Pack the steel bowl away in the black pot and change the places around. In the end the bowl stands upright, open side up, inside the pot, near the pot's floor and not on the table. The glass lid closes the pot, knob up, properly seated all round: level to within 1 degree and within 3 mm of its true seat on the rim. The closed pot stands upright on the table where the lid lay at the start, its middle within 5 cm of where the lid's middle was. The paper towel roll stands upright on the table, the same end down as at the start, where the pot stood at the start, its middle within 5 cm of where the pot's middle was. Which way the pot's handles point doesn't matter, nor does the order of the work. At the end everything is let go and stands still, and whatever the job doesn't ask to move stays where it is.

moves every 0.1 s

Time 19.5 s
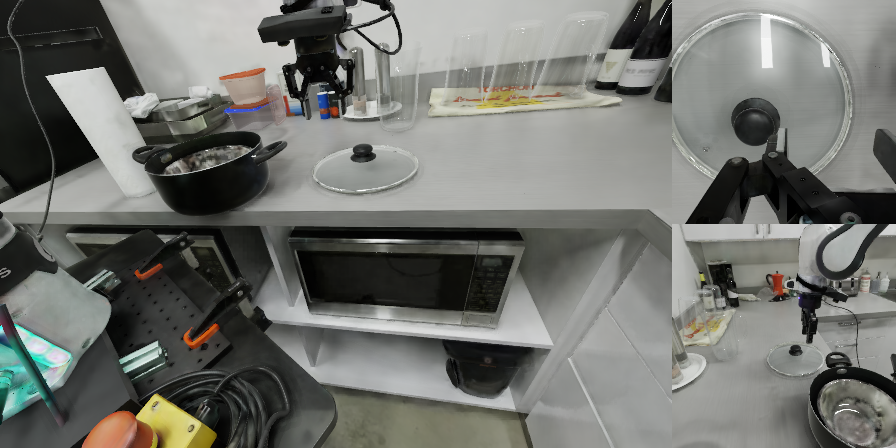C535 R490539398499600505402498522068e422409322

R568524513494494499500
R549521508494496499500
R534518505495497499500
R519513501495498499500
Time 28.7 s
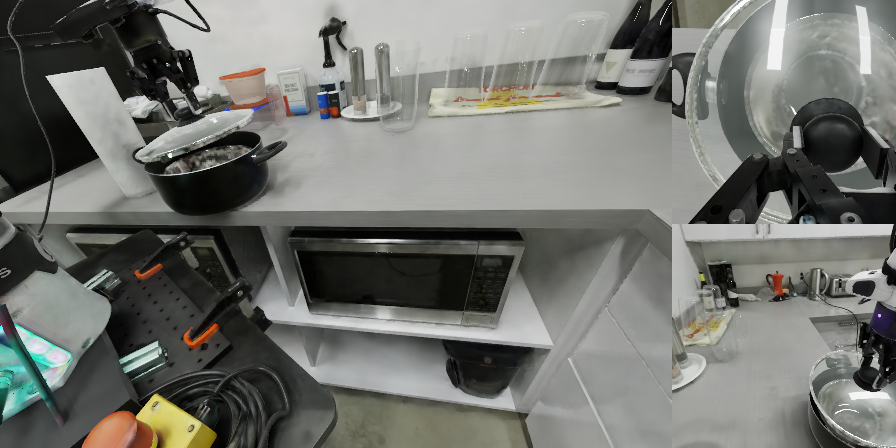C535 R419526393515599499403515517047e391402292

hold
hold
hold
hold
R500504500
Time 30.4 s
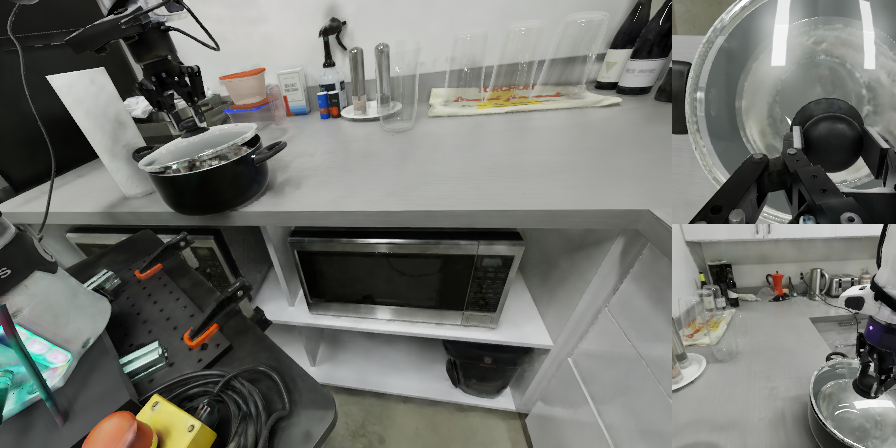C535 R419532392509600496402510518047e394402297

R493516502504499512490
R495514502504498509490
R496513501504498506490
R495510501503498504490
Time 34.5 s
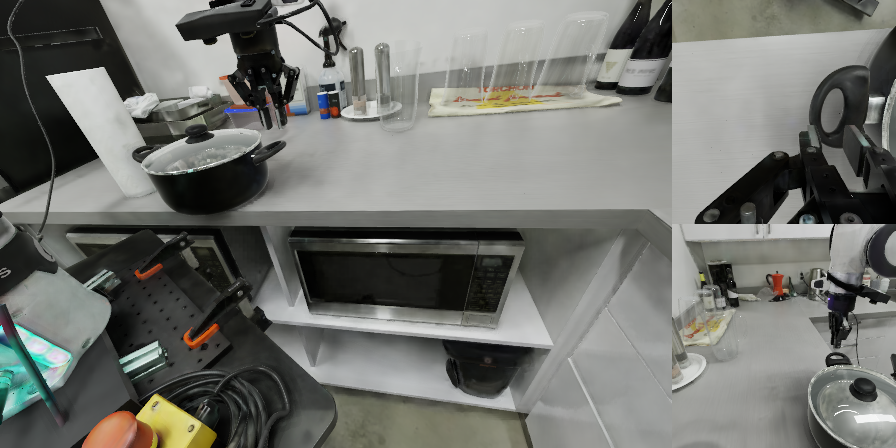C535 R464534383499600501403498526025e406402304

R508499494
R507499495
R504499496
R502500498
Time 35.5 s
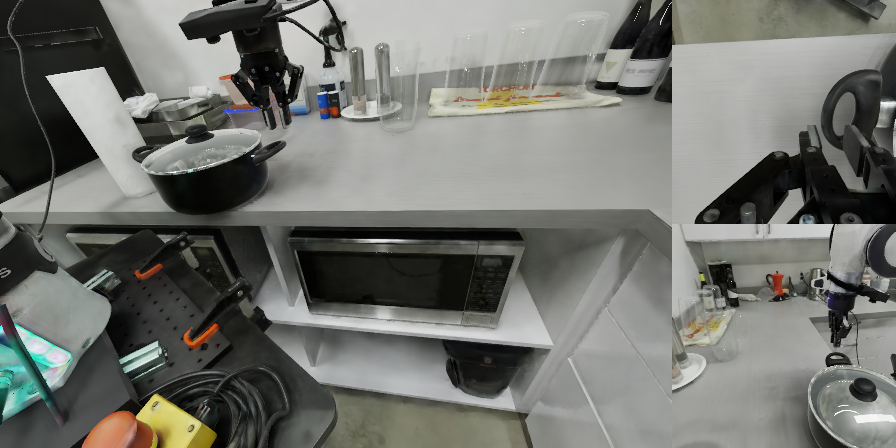C535 R466534382500600500403500525025e406402304

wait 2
R498507500
R497515499
R497525500500502501500
R498532500
R499533501
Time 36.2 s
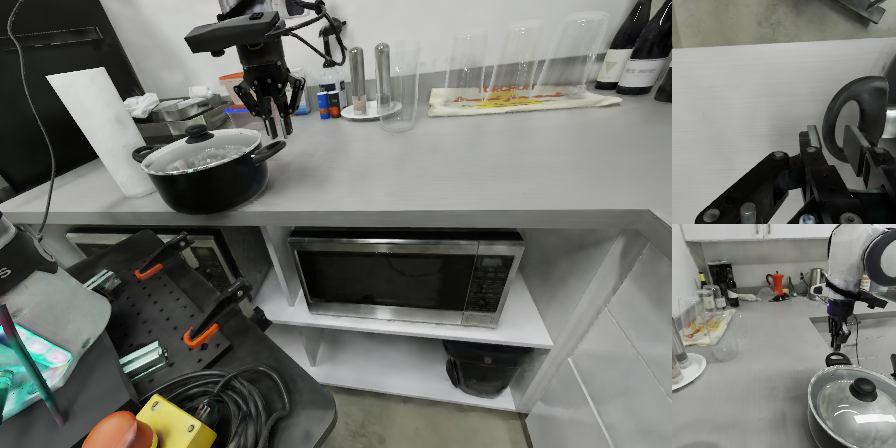C535 R466540381500600499403500525025e408403308

R498531501
R498524502502503499500
R498517502502503499500
R498510502502503499500
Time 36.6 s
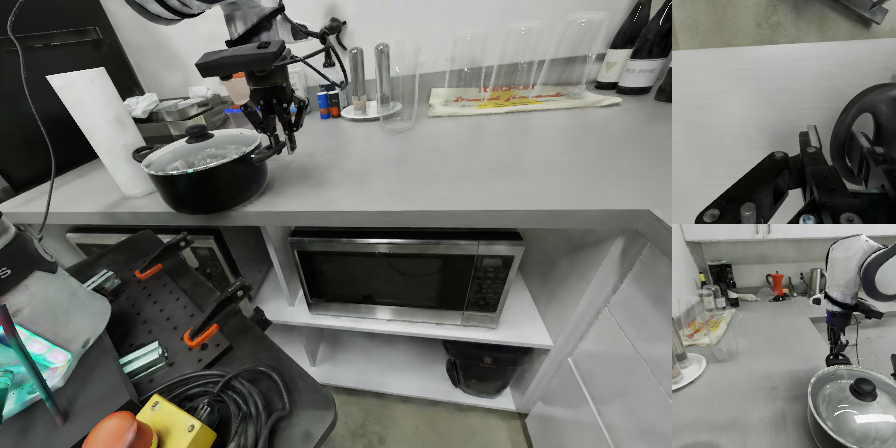C535 R466547381499600498403500525025e412404313

R498505501
R496502501502502499474
R495501500502502499474
R495501500502502499478
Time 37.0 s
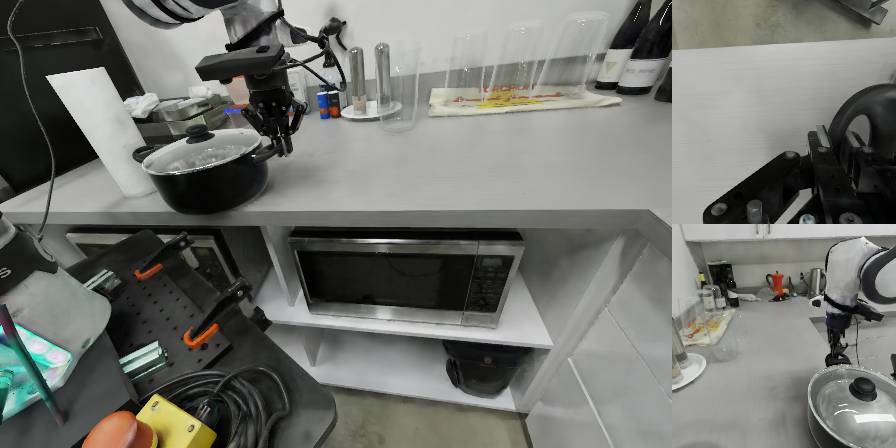C535 R465548381499600498403500525013e412405313

R497500498502502499487
R498500498502502499487
R498500498502502499487
R498500498502502499490
R498500498502502499490
R498500498502502499490
R497500498
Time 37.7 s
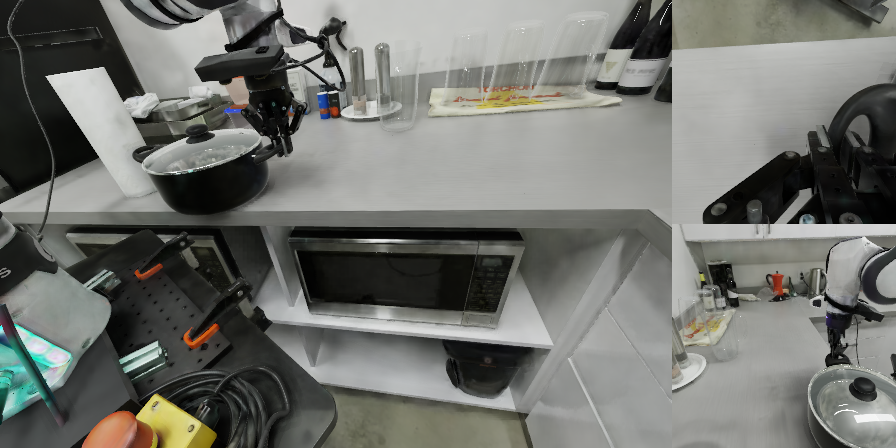C535 R465548381500600498403500525013e412405313

R497500498
R497500498
R497500498
R497500498
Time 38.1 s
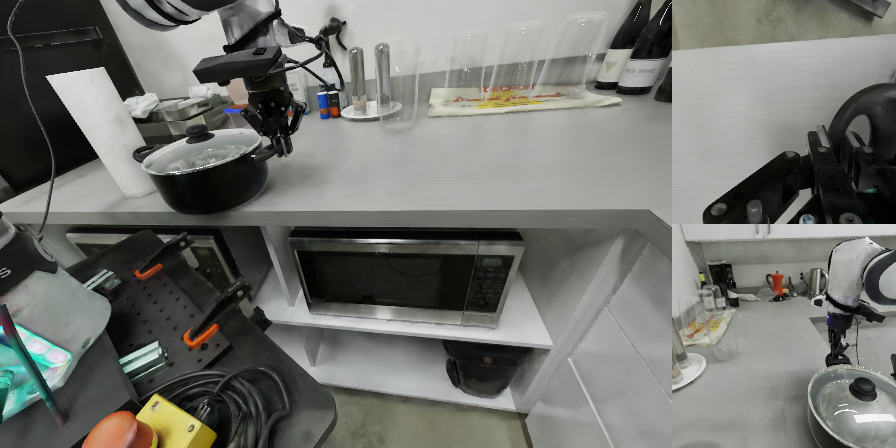C535 R465548381501600500404501527013e412404313

R497500498
R498500499
R498500500
hold
R498494500
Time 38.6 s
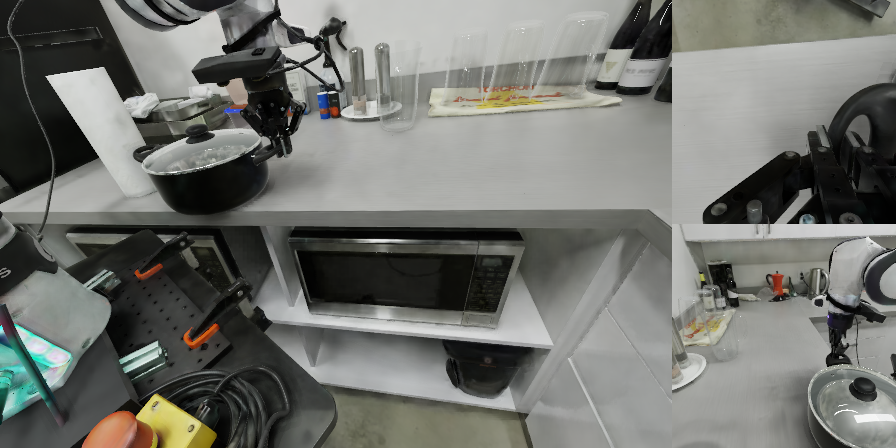C535 R465548381501600500404501527013e412404312

R498488500
R498484500
R498479500
R505480503500498501490
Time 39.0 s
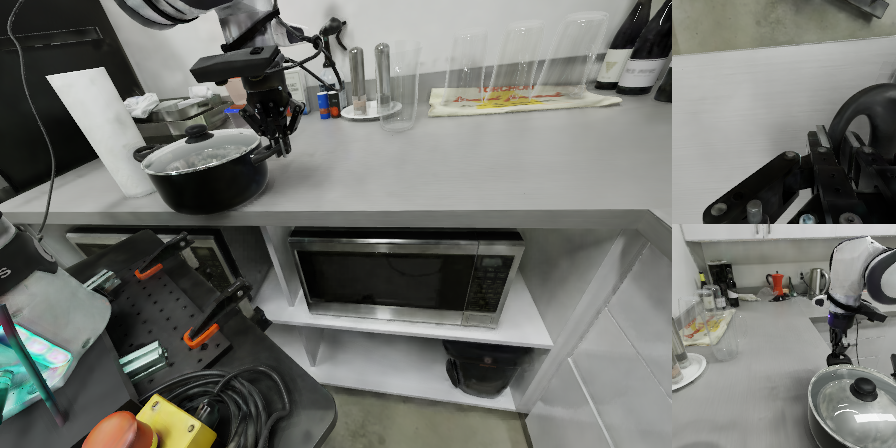C535 R464547380500600499404500528013e411404312

R513481506500497501490
R529483510500495500490
R545485514501492500490
R565486520501490500490
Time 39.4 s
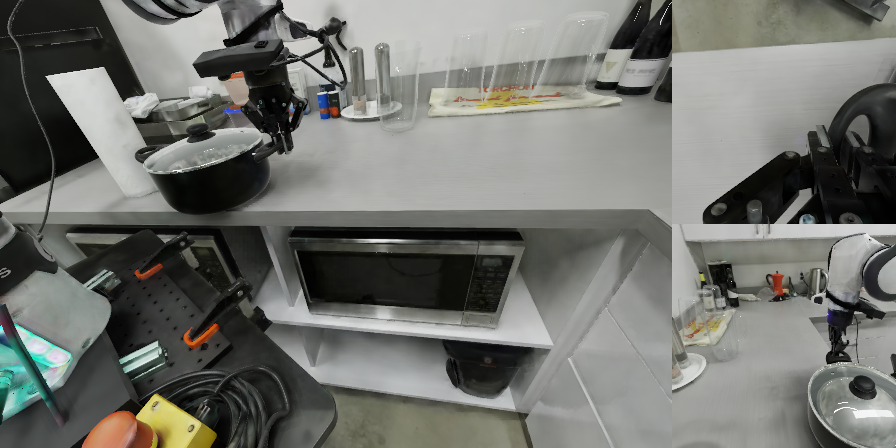C535 R467546381500600499403500525013e412404312

R580489524501489500490
R590491526500489500490
R595493527500490500490
R597494528500491501490
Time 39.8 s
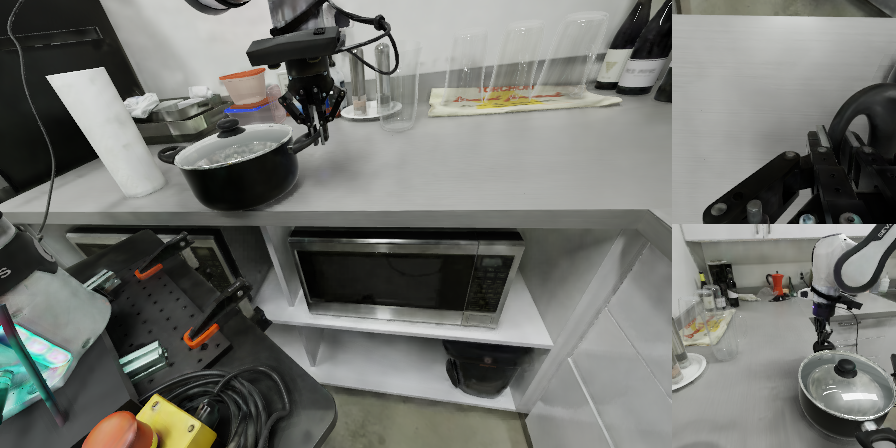C535 R487545384501600499402501517013e420408319

R596494529501491501490
R596494530501491501490
R595494530501491500490
R595493530501492500490
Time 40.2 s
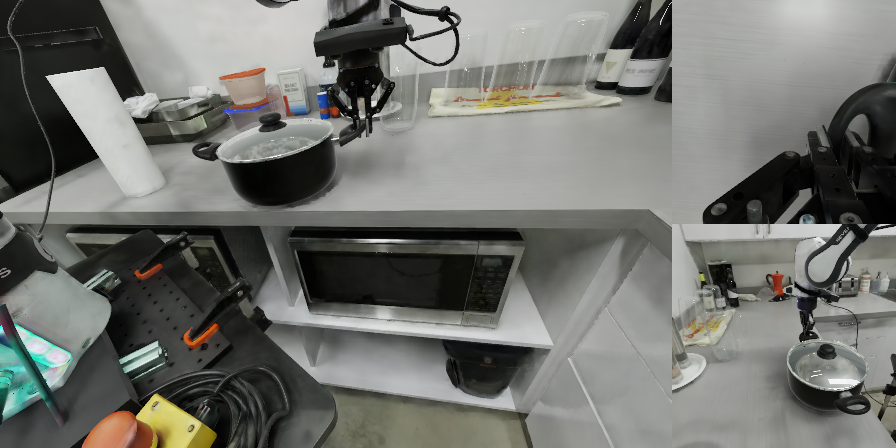C535 R509545389500600499401501511013e431415328

R595493529501492500490
R594493529501493501490
R594494529502493501490
R588494528502494501490
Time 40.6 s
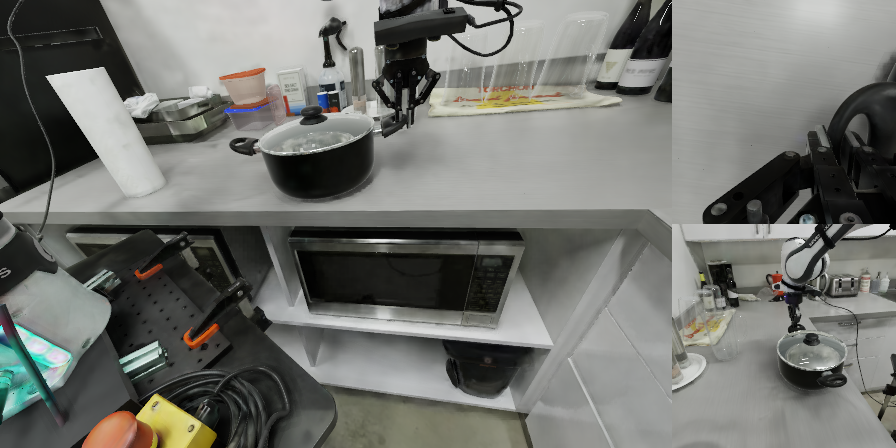C535 R530545394500600497400500507013e442426335

R583494527502494500490
R571494525503494500490
R562493523503495501490
R549493520503496501490
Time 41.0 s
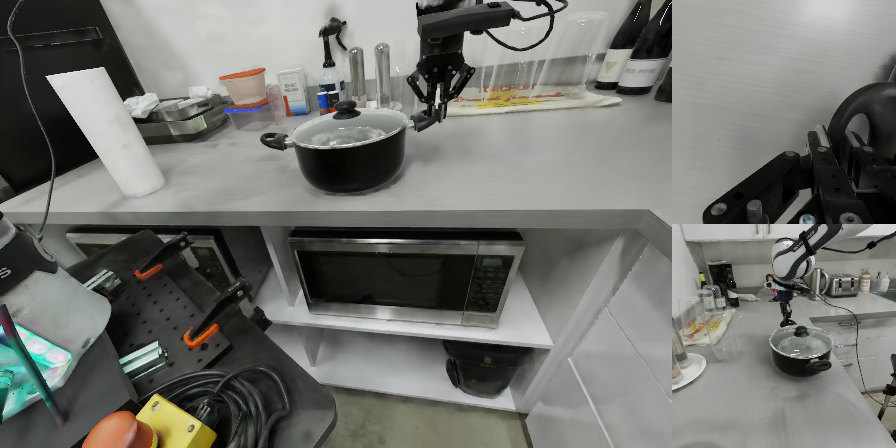C535 R546546397500600497400500504013e451437339

R541492517503496501490
R531493514504496500490
R523494511504497500490
R515496508504497500490
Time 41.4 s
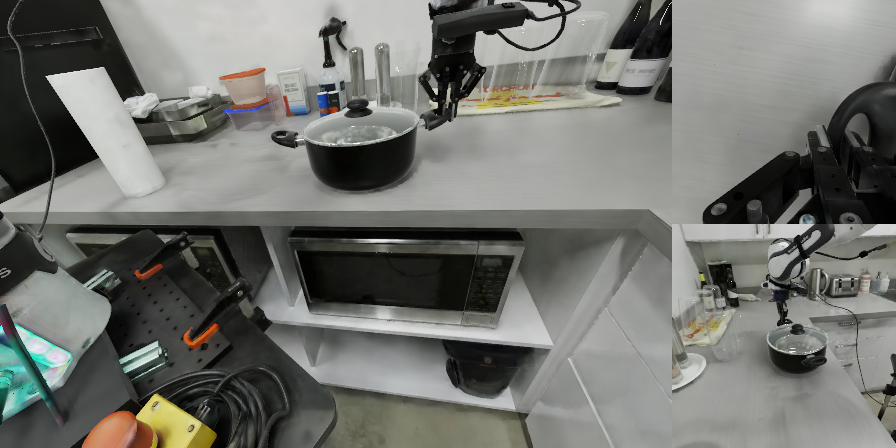C535 R551547399500600497400500503013e454443341

R509498506503497500490
R507500505503497500490
R505504505503497500490
R505504505503497500490
R505503505503497500490
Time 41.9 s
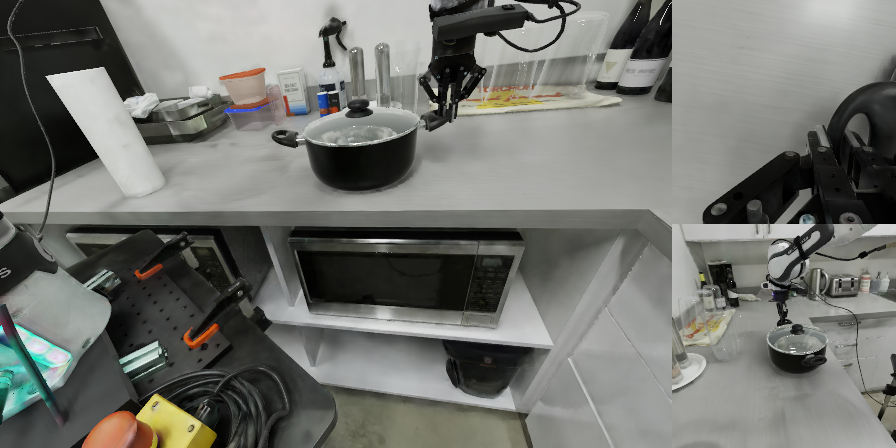C535 R551547400500600497400501503013e455444341

R504503504503497501490
R504503504503497501490
R504503504503497501490
R504503504503498501490
R504503503
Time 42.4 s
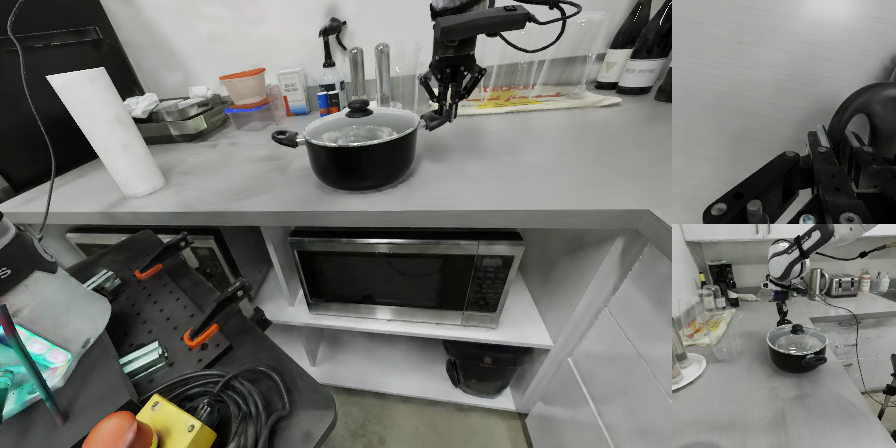C535 R551547400499600499400499501013e455444340

R504502503
R504502502
R504502502
R504502501
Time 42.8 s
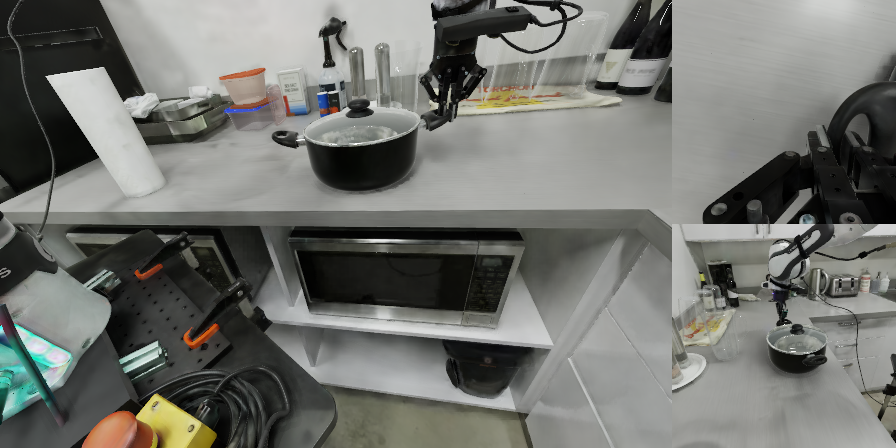C535 R551547401499600500400499500013e455444340

R504502501
R503502500
R503502500
R503502499
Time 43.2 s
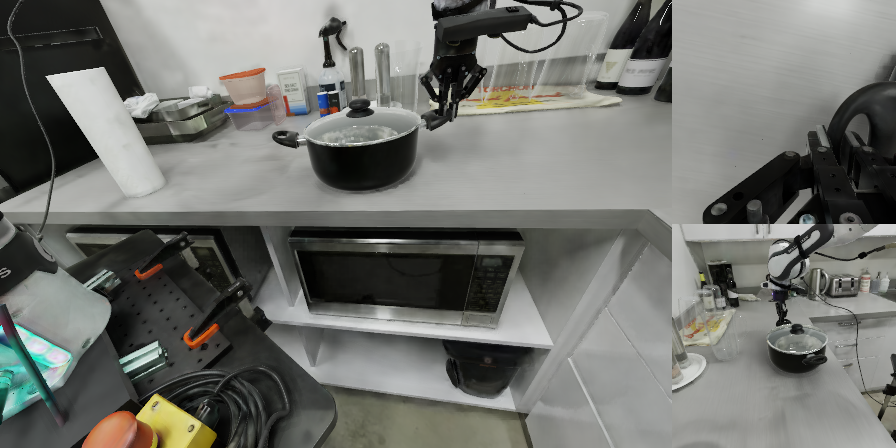C535 R552547401499600500400499500013e455444340

R502502499
R502502499
R502502499
R500501498
R499499497
R498498497499501499514
R499497497499501499511
R499496497499501499511
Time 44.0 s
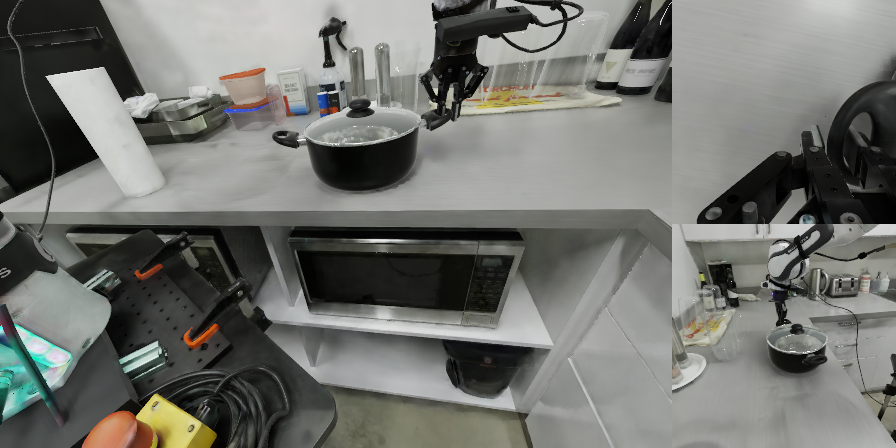C535 R552548401500600501400500500023e456444340

R497495496
R496484496
R496474496
R483460496499501501528
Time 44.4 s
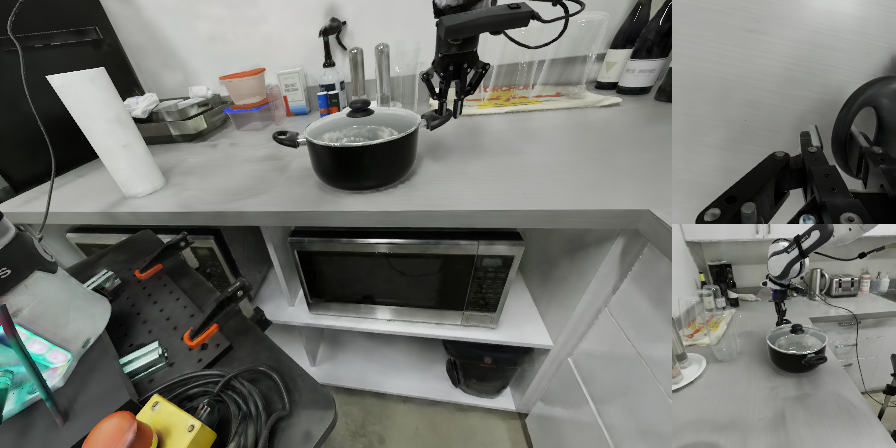C535 R553546402501600501400501500026e455444340

R468449495498501501528
R441442495498502502524
R414442495497502503514
R393448492496502503505
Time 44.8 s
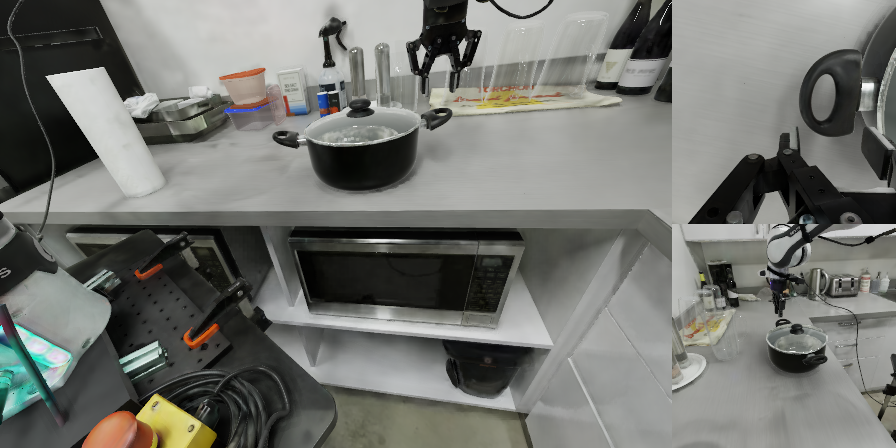C535 R544533407502600504400502499052e448434338

R383454487495502503500
R381461482495503502500
R383465479496503500500
R385469477496503499500
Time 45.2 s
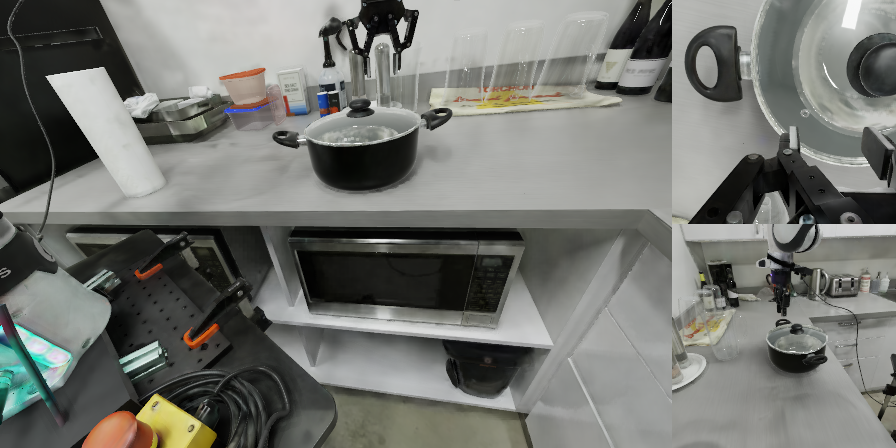C535 R515522411498600503400498499052e432418332

R387471477496503498500
R389472477497503498500
R391473477497502498500
R393474476497502498500
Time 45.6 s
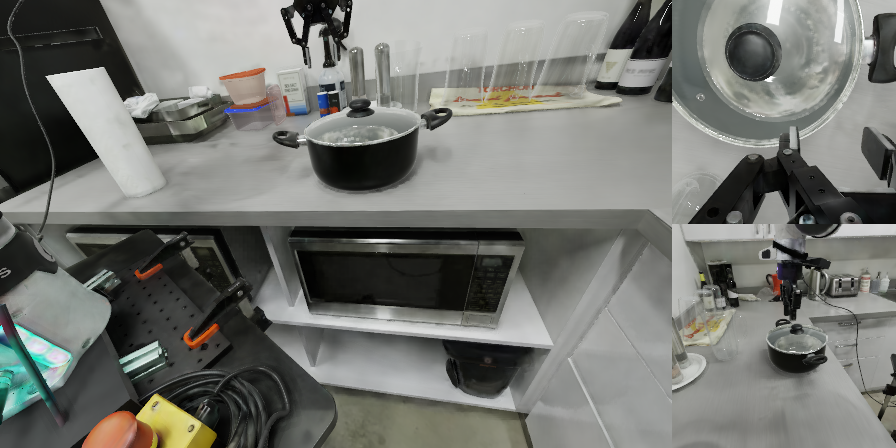C535 R485514413497600502400497499052e418408322

R395476476497503497500
R397477476497503497500
R398478475497503497500
R399479474496503497500
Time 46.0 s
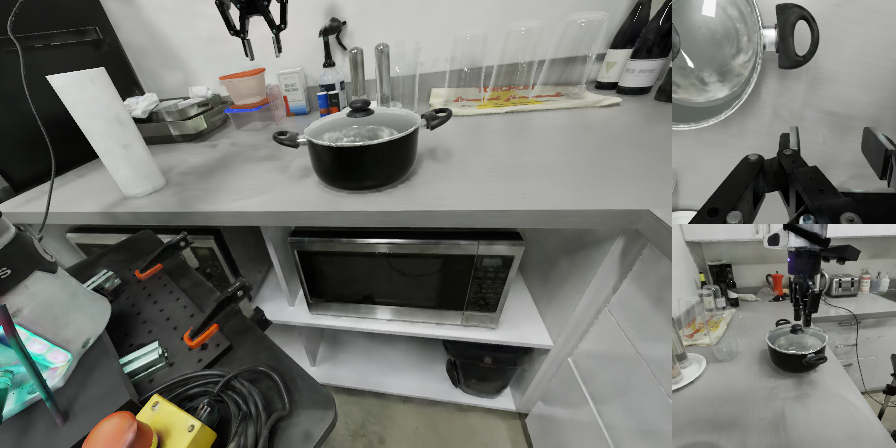C535 R456507415498600503400498499052e406403311

R401480473496503497500
R401481473496503498500
R403482474496503498500
R403483474496504499500
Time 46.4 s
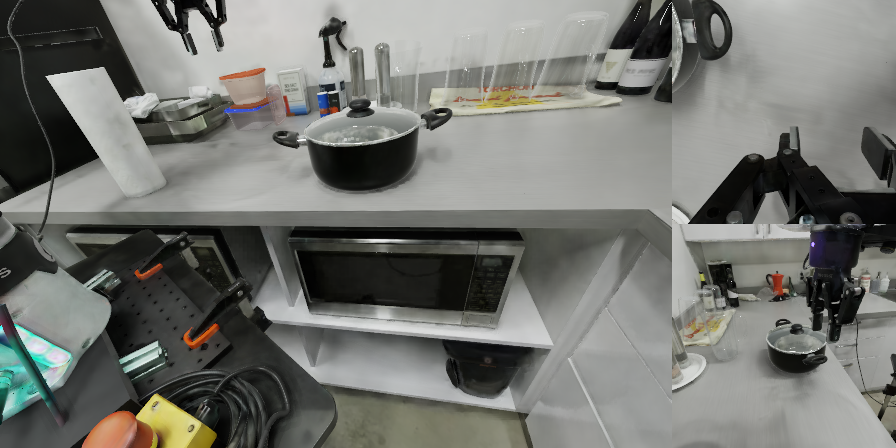C535 R426501417499600503400499498052e398402303

R405484475496504499500
R406485475496504499500
R408485476496504499500
R412486477496505498500
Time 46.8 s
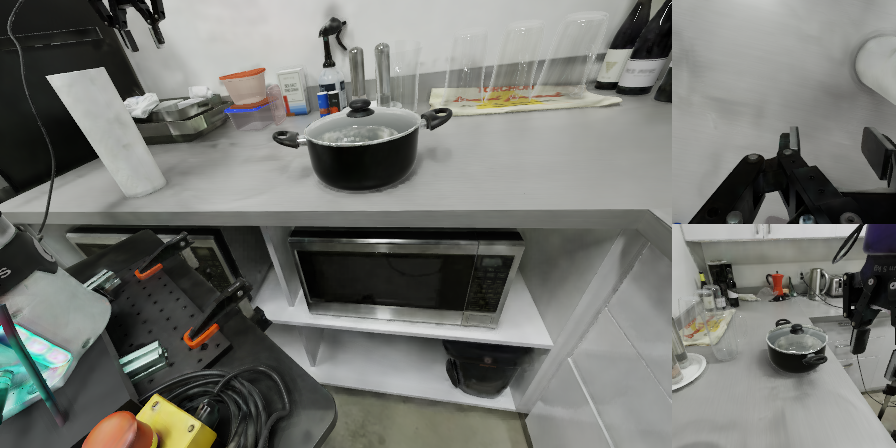C535 R396496417498600504400498498052e393402298

R415486479496505498500
R427487481495505498500
R438489482495504498500
R460496483495504498500
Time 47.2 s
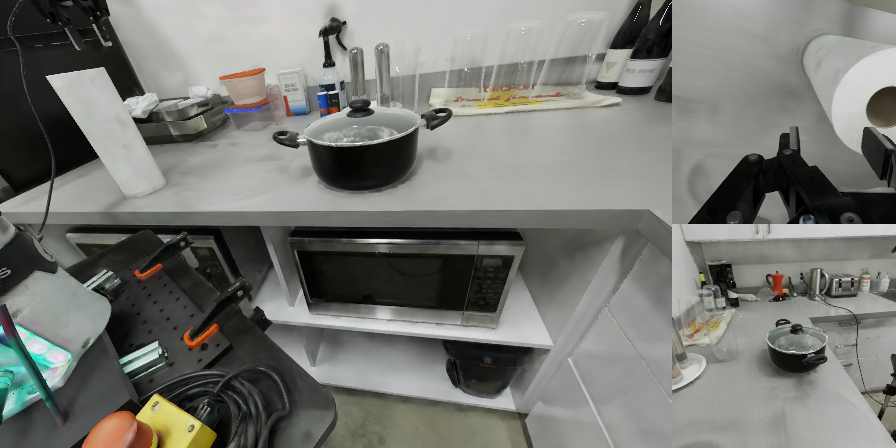C535 R372492417498600504400498498052e390402297

R477503485495504498500
R492506485494505498500
R500507485494505498500
R503505485495504498500
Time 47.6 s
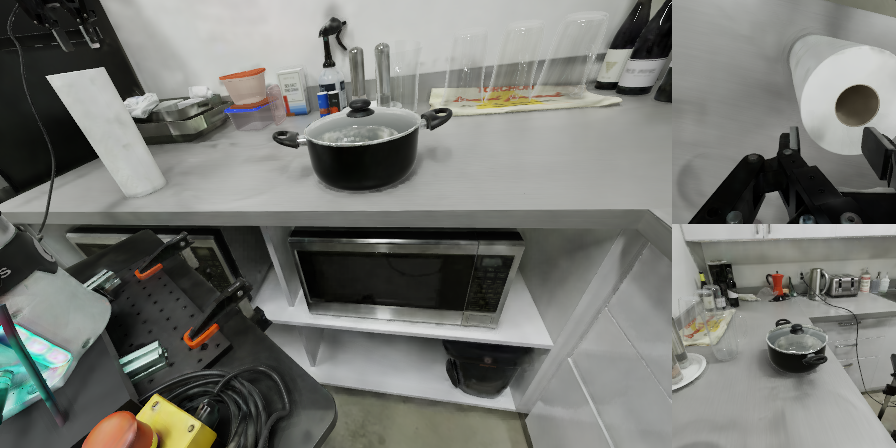C535 R367492417498600504400498499052e390402298

R504504484495504498500
R505502484496504498500
R505502483496504498500
R504501485496503498500
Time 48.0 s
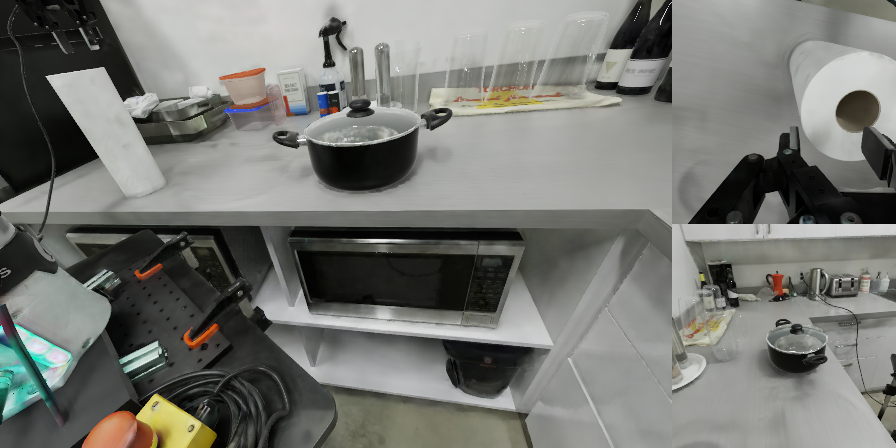C535 R367493415498600501400498501052e390402298

R504500488498502498500
R503499492
R504499495
R504499496
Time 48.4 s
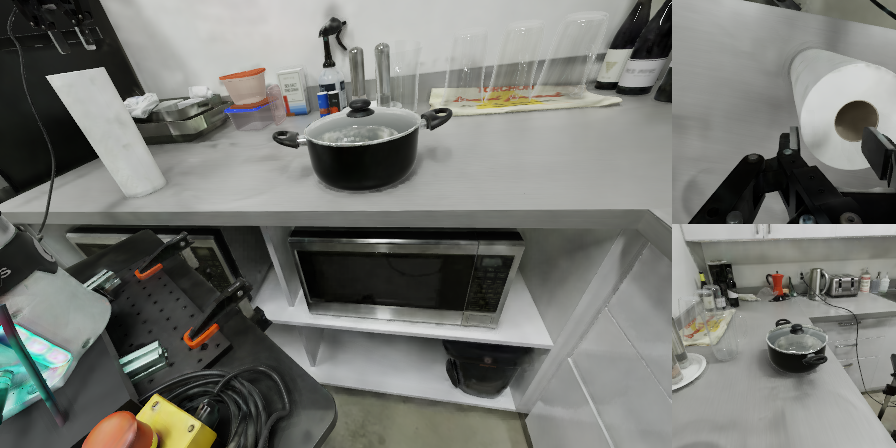C535 R367493413499600499400499503052e390402298

R504501497
R503502499
R502502500
R501501501
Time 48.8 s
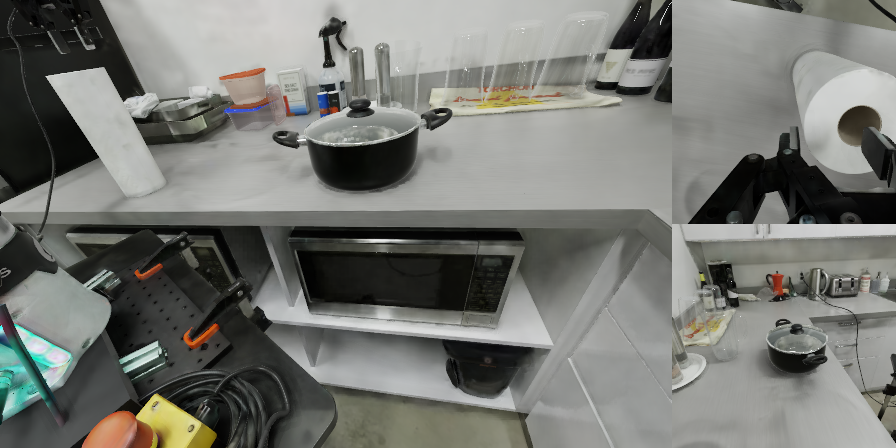C535 R368493412499600499400499503052e390402296

R501501502
R501500503
R500500503
R500500503
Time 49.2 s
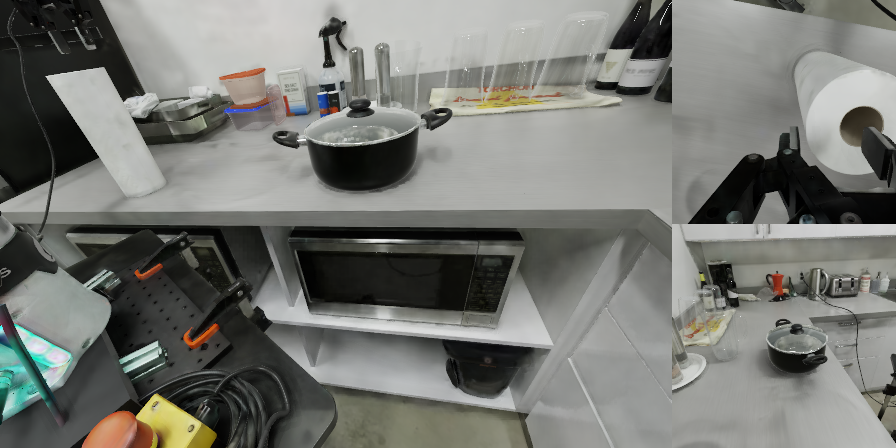C535 R368493412500600500400500503052e390402296

R500500503
R499500503
R499500503
R499500503
R499500502
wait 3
R499508503
R499516506
R499527505
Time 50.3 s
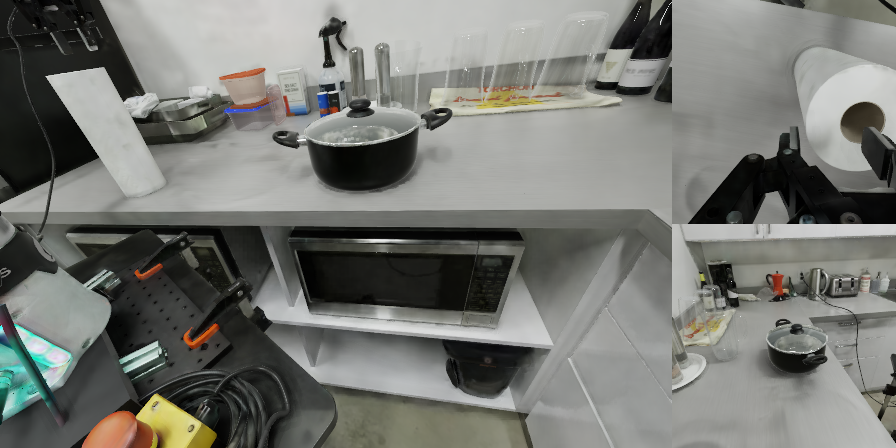C535 R368494413500600501400500502052e390402297

R499535504
R498536502
R498533501
R498525500
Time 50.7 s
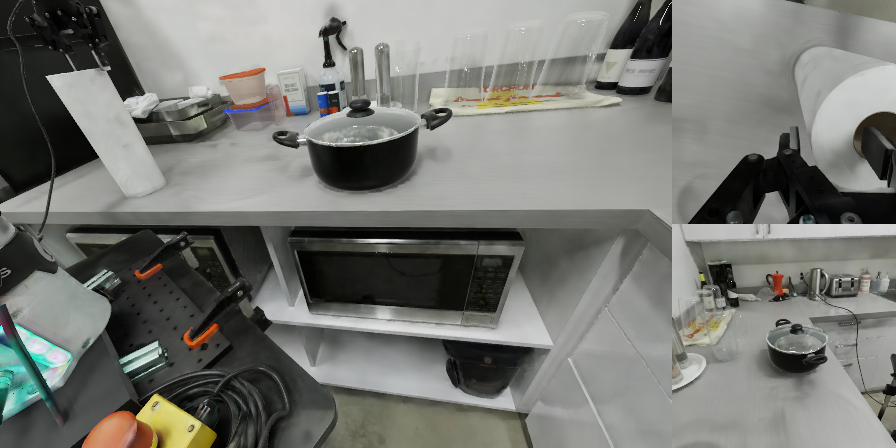C535 R368503414499600500400499502052e391402301

R498518500
R498511499499501499460
R498507498500501499460
R498505498500501499460
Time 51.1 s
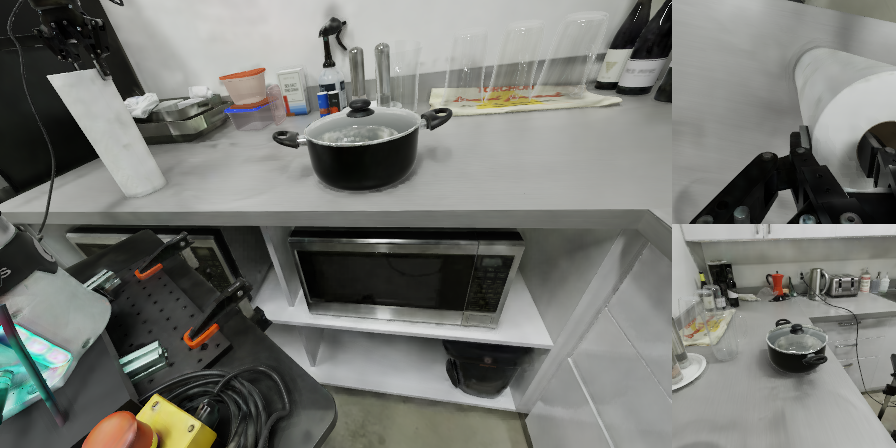C535 R368506414500600500400500501033e391402302

R499504498500501500462
R499504497500501500472
R500504497499501500474
R500504497499501500474
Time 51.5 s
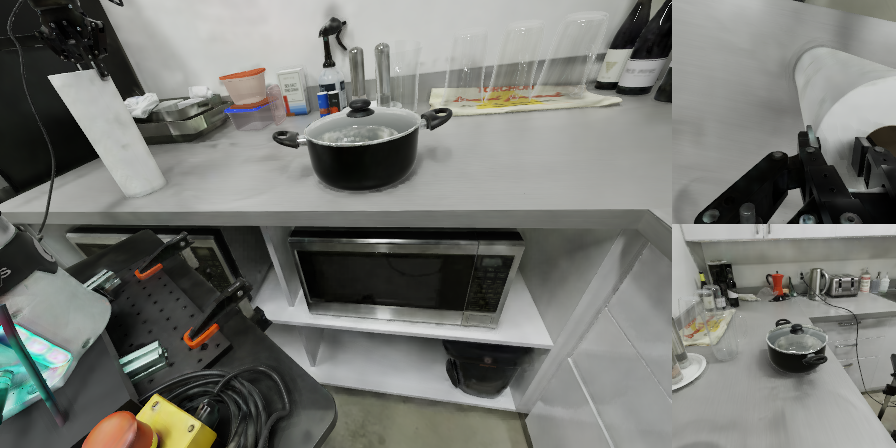C535 R368506414500600500400500501026e391402302

R500504497499501500474
R500504498
R500504498
R500503498
R500503499
R500503499
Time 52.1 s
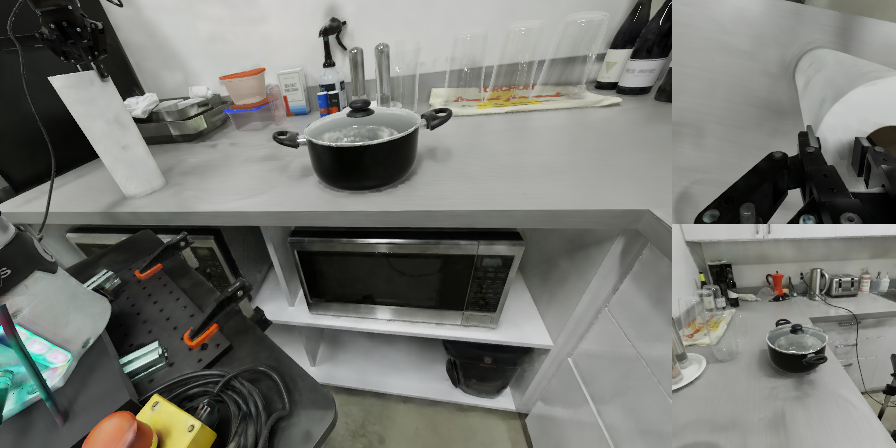C535 R368507414500600500400500502026e391402302

R500502499
R504497498
R508491496
R525487490
R542482484
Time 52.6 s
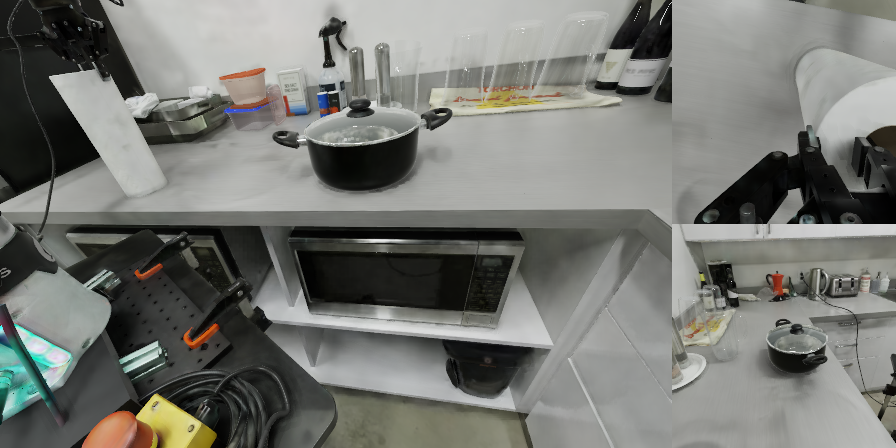C535 R370506414500600500400500503026e391402301

R566478475
R583476466
R589474463
R587472461
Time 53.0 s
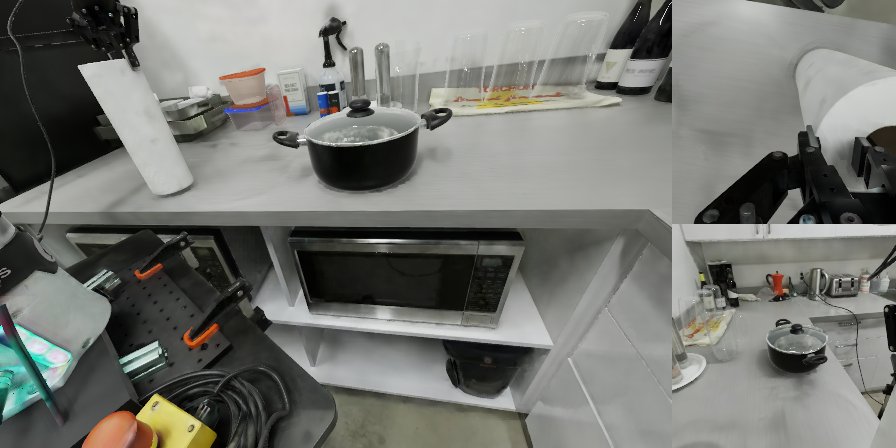C535 R394503407501600499400501505026e391402293

R580473463501497501490
R574475464501497501490
R566480468501496501490
R561484471501496500490
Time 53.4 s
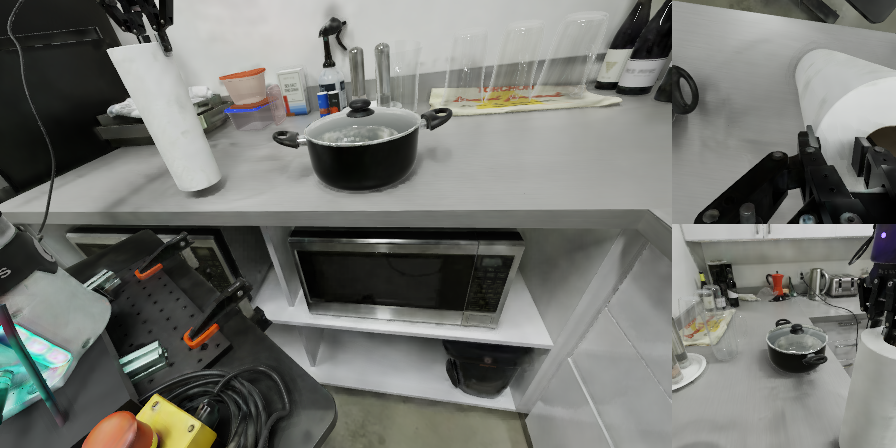C535 R417500399500600500400500506026e390403286

R550494476500496500490
R541502479500496500490
R525510486500495500490
R514514493501495500490
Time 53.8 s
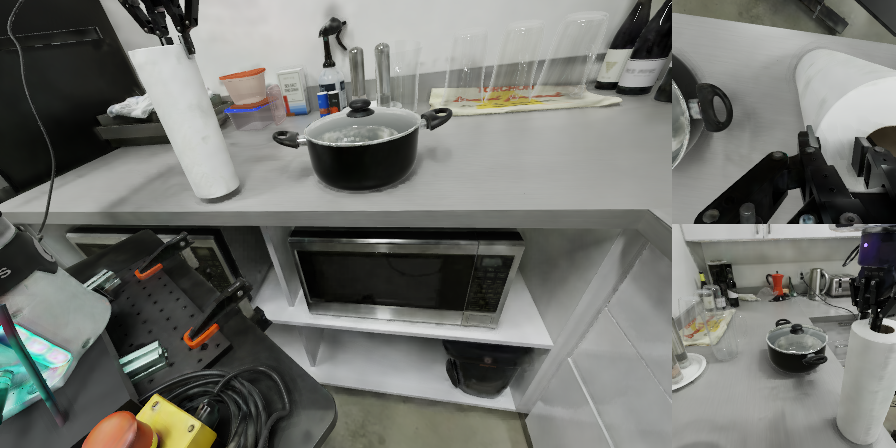C535 R428503393500600498400500506026e391403285

R506512499502495500490
R504509502502496500490
R504502504502496500490
R504500504502496500490
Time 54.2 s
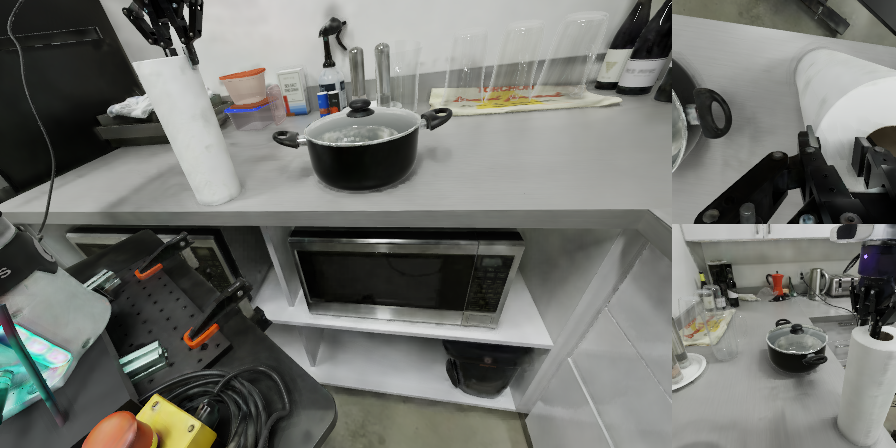C535 R428506392500600498400500506026e391403285

R504499504502496500490
R504498504502496500490
R504498504502496500490
R504498504502496500490
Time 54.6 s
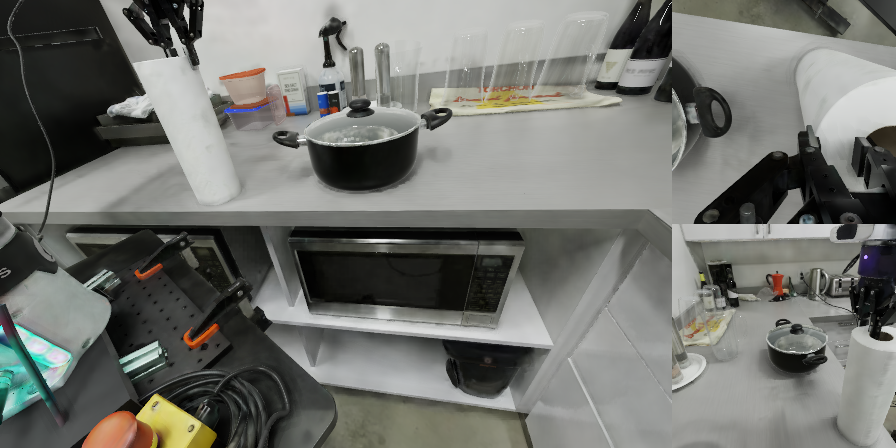C535 R428506392500600499400500505026e391403285

R504498504502497500490
R503498503
R502499502
hold
